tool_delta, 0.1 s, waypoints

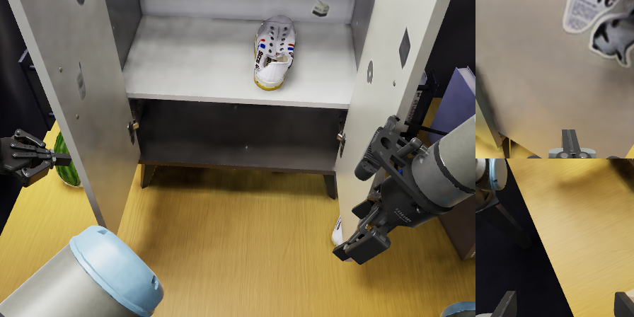R 167 634 394, -46 88 12, 46 12 88, 87. L -328 691 593, 79 50 35, 40 0 -91, 0. Camera 1039, 0 76 65, 100 0 0

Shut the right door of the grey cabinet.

R474508494504503494501 L500500500500500500499
